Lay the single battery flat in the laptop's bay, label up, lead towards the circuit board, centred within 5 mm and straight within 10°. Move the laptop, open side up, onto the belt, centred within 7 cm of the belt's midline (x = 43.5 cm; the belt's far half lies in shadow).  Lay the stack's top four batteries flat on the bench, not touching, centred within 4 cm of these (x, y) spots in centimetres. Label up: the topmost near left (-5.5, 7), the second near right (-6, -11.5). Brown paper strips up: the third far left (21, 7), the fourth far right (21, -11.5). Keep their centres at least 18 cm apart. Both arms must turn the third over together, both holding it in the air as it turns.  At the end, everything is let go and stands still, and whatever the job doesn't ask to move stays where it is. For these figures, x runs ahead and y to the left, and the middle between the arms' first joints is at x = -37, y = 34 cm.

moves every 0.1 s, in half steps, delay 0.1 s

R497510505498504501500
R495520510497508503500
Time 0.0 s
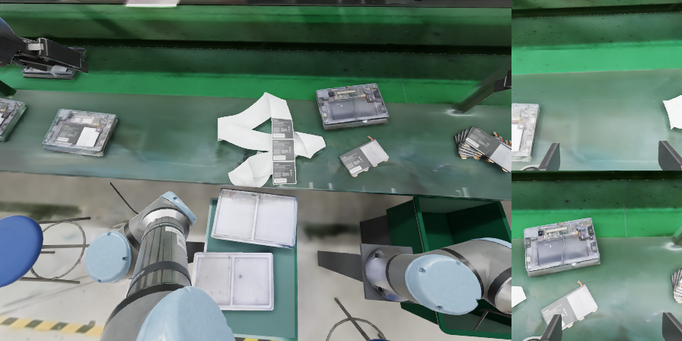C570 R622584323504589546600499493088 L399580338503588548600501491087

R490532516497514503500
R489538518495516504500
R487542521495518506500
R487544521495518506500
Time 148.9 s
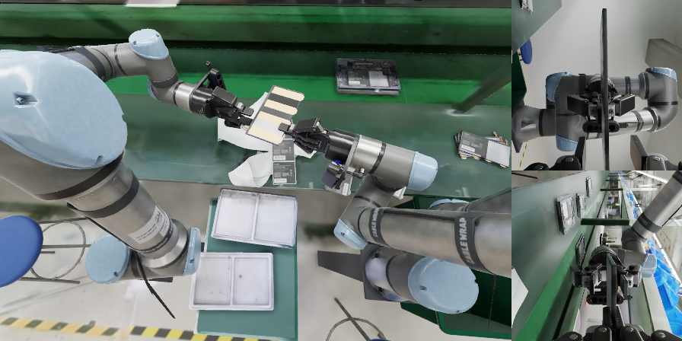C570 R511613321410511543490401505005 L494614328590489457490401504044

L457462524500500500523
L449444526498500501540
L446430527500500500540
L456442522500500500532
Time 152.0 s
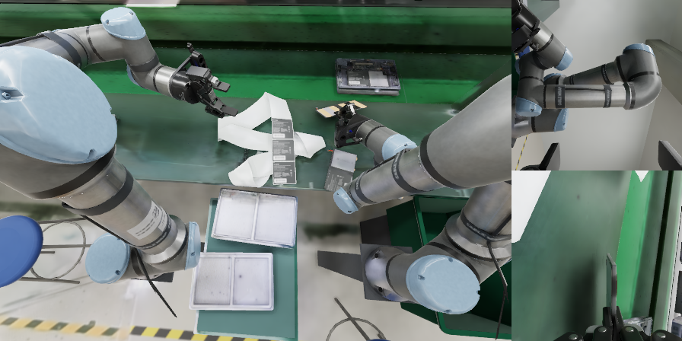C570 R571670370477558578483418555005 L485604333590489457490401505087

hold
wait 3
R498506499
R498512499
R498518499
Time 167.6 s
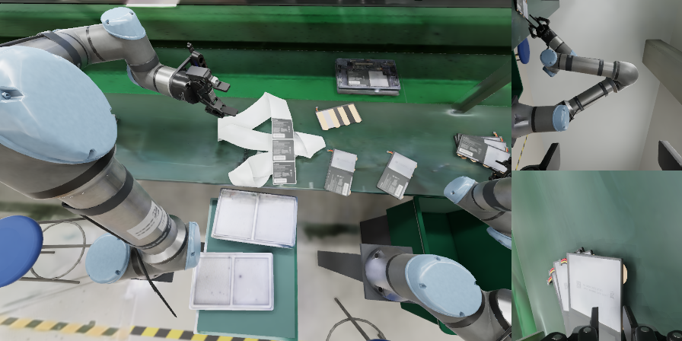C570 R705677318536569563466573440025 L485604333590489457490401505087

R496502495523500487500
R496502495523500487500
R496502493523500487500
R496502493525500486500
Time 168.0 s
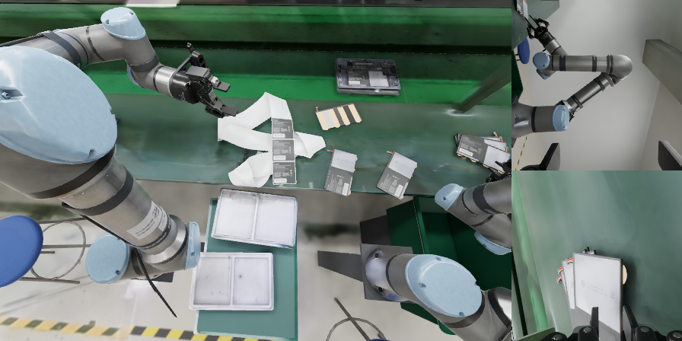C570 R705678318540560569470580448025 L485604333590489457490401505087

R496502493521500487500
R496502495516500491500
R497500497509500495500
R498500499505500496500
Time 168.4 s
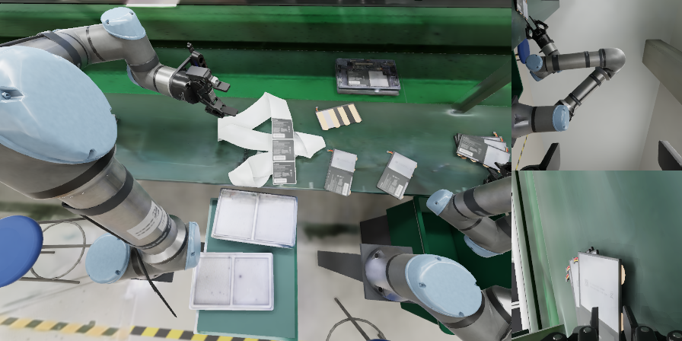C570 R705678317542552574474585455025 L485604333590489457490401505087

hold
hold
hold
hold
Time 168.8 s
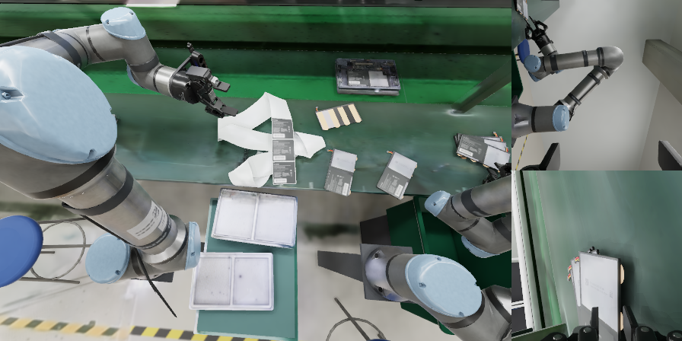C570 R705678317543551574475586456025 L485604333590489457490401505087

hold
hold
R502506506
R505512511
R509516516
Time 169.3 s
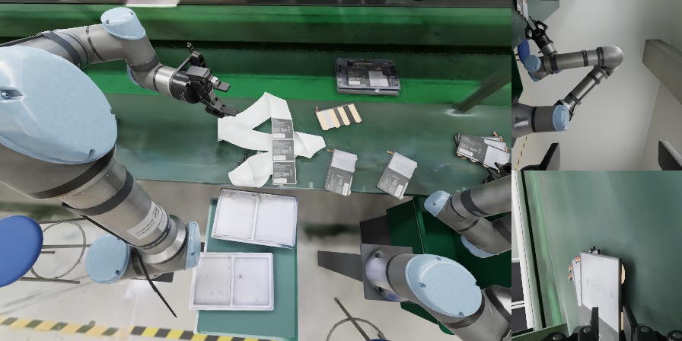C570 R705678317543551574475586456025 L485604333590489457490401505087

R510520520
R513518521
R513516521
R513512523
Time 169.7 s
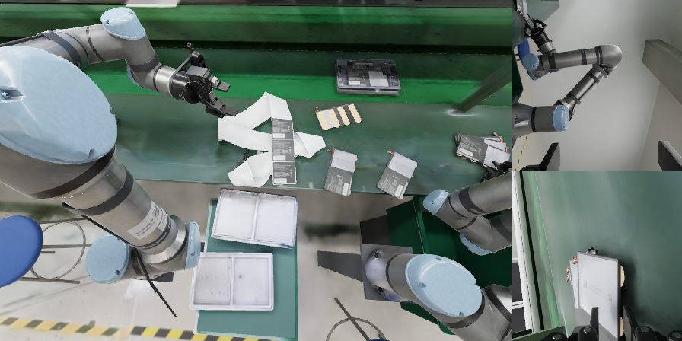C570 R706680319543551574475586456025 L485604333590489457490401505087

R513508523
R510504518
R508502512
R504494507504498499476
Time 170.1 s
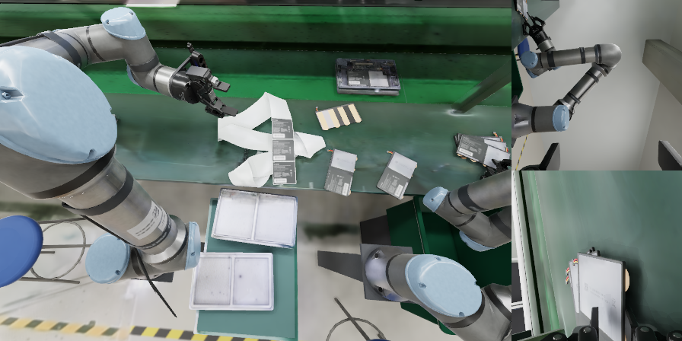C570 R707681322543551575475586456025 L485604333590489457490401505087

R503488503508498498476
R503482503507498496476
R503476503505500496490
R506472506503500497490
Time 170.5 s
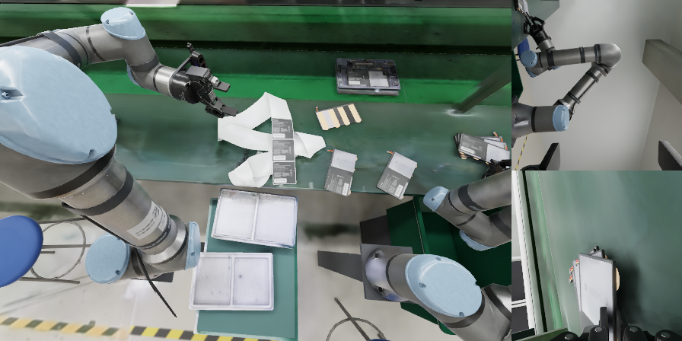C570 R707680322543549576476587457009 L485604333590489457490401505087

R507468508502500499492
R508464512500500500492
R508462512500500500493
R509462514
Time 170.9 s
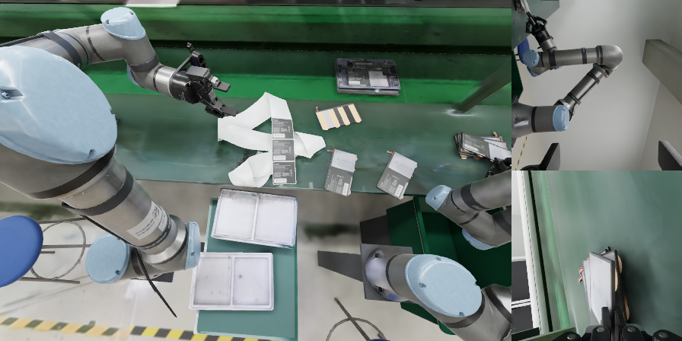C570 R708676323543548576476588458007 L485604333590489457490401505087

R509460516
R509450514
R507438510
R504448507
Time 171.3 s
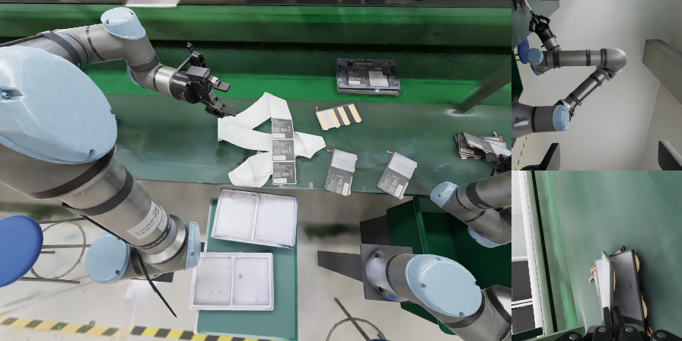C570 R709671325543548576476587458005 L485604333590489457490401505087

R503460503
R500478500
R500488500
R500494500
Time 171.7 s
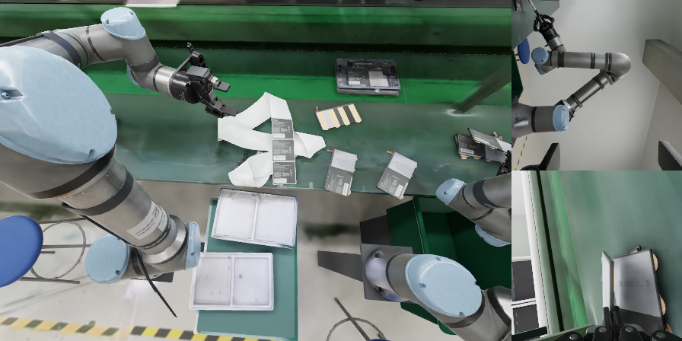C570 R709667325543548576477588458005 L485604333590489457490401505087

R500496500
hold
hold
hold
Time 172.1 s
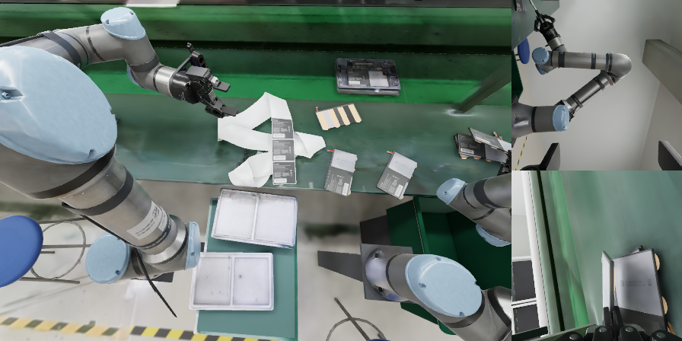C570 R709666325543548576476588458005 L485604333590489457490401505087

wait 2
R471464509502500499496
R443428518506500498496
R414394526507500496496
R396372530509500495496
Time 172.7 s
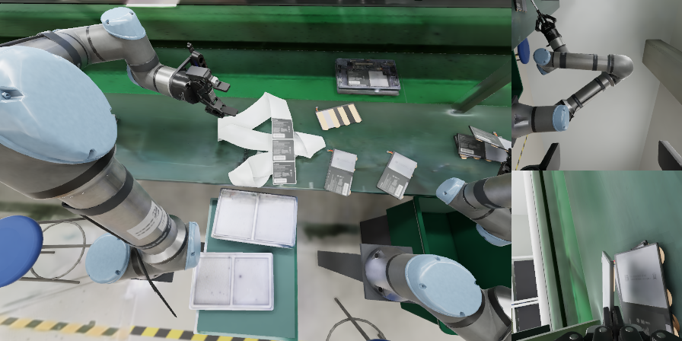C570 R705661327543547577477588459005 L485604333590489457490401505087

R387362533509500495496
R411392523507500496496
R409390524507500496496
R436424516497492482496
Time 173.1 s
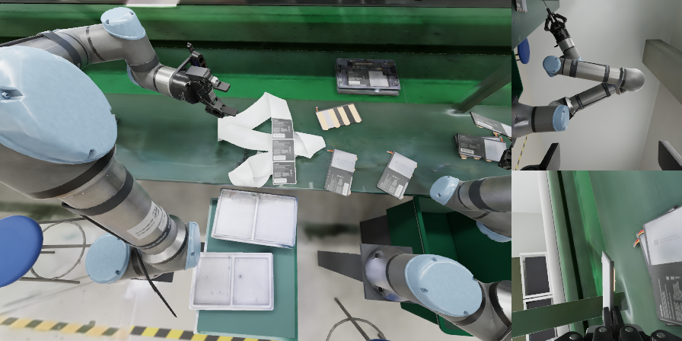C570 R693646330544544578479590462005 L485604333590489457490401505087

R455446512486482467496
R473470506469468440496
R486486502454456418496
R494494502440444395496
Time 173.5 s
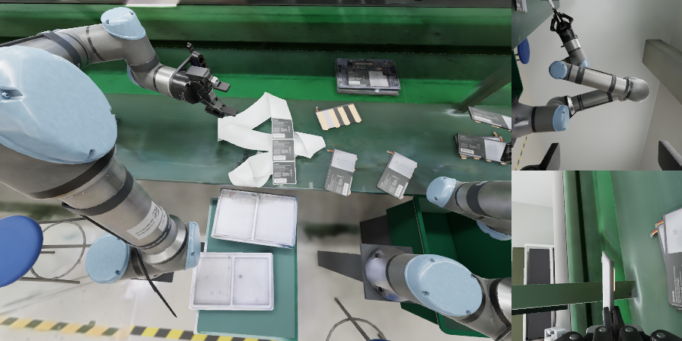C570 R688639332545542579497589454005 L485604333590489457490401505087

R498498501431436379496
R498498501424430369496
R500500500422426363496
R500500500419424360496
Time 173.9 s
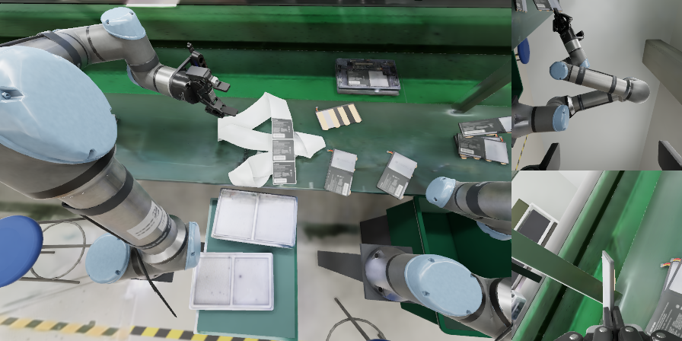C570 R687639332545542579551560439004 L485604333590489457490401505087

R500500500418422356496
R500500500417422354496
R500500500414420351496
R500500500414418349496
